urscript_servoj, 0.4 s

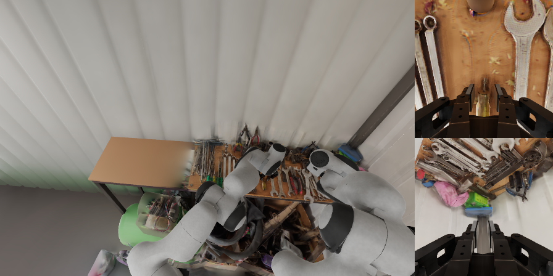R joints -53 4 27 -127 -83 161 -128, 585 -542 292, 49 -58 -65, 77 64 0, 15. L joints -40 65 -1 -55 1 120 -84, 596 -258 29, 0 0 -100, -4 -100 0, 28. Camera -63 76 1146, 66 5 -75, 8 -100 1
servoj([-0.9253, 0.0626, 0.4642, -2.2106, -1.4512, 2.8132, -2.2313]) # right
rq_move(210) # right
servoj([-0.6972, 1.1259, -0.0117, -0.9625, 0.0203, 2.0867, -1.4612]) # left
rq_move(172) # left

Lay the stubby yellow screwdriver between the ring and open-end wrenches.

servoj([-0.6897, 0.9226, -0.0165, -1.1513, 0.0134, 2.0741, -1.4550]) # left
